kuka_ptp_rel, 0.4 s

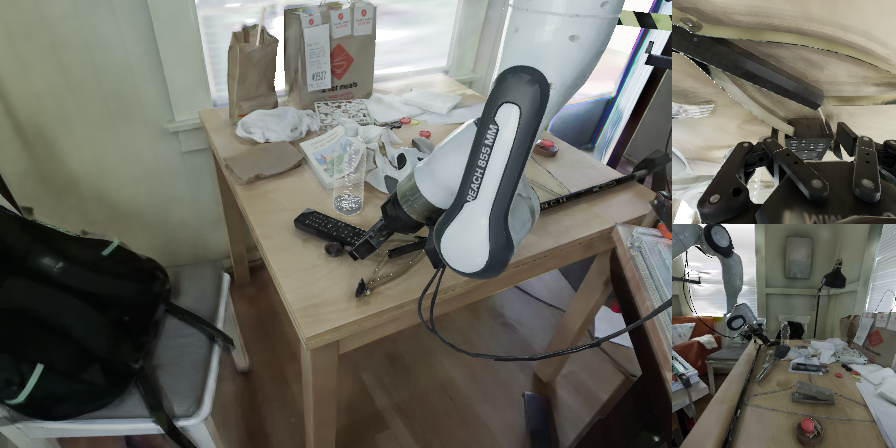R joints -16 47 7 -134 14 214 -7, 563 -133 15, 51 -17 -85, 32 95 0, 71. Camera 476 466 557, 18 -75 -63, -97 -25 2

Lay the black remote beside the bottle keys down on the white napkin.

PTP_REL {A1 -0.45, A2 0.06, A3 0.45, A4 -0.01, A5 0.13, A6 0.09, A7 -0.46}
GRIP(66.4)
